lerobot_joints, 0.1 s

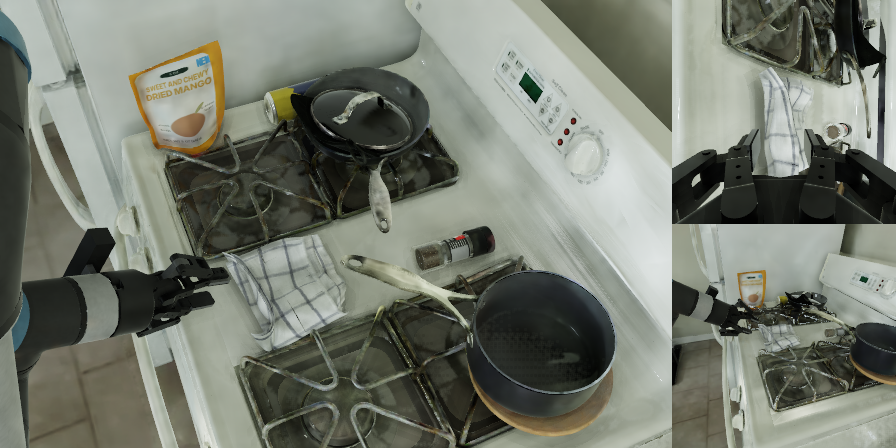R joints -187 -53 158 -249 -72 -95, 424 161 84, 80 22 -56, 58 1 82, 40. Camera 385 -363 866, 23 56 -79, 92 -38 0
{"j1.pos": -187.0, "j2.pos": -52.8, "j3.pos": 158.2, "j4.pos": -249.0, "j5.pos": -71.9, "j6.pos": -94.7, "grip.pos": 47}

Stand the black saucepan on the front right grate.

{"j1.pos": -189.2, "j2.pos": -62.9, "j3.pos": 160.4, "j4.pos": -238.7, "j5.pos": -70.7, "j6.pos": -96.9, "grip.pos": 47}
